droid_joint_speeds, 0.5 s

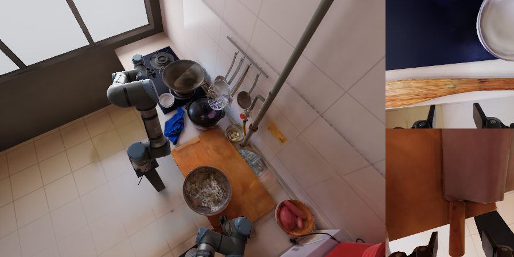R joints -51 -64 -151 -61 100 58, 215 -286 114, -19 7 -98, -34 -94 0, 56. L joints -16 -109 -103 -58 90 79, 286 858 155, 0 0 -100, -10 -100 0, 49. Camera 58 -215 1419, 25 40 -88, 85 -52 0

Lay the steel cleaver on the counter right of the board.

[0.01, -0.15, -0.09, 0.25, 0.00, 0.02, 0.36, 0.00, 0.00, 0.00, 0.00, 0.00, 0.00, 0.44]
